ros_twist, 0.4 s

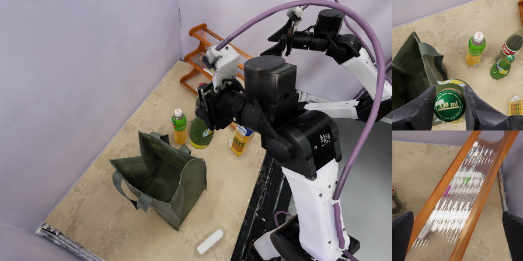R 244 -328 398, 99 -2 -17, 0 -99 11, 90. L 301 142 500, 85 -35 -39, -38 -92 0, 28. Camera 177 438 874, 25 -50 -83, -90 -44 0

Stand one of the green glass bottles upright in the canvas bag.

right_twist: {linear: {x: 0.000, y: 0.000, z: 0.000}, angular: {x: 0.00, y: 0.00, z: 0.00}}
right_gripper: {position: 0.090}
left_twist: {linear: {x: 0.047, y: 0.132, z: -0.001}, angular: {x: 0.00, y: 0.00, z: 0.25}}
left_gripper: {position: 0.000}
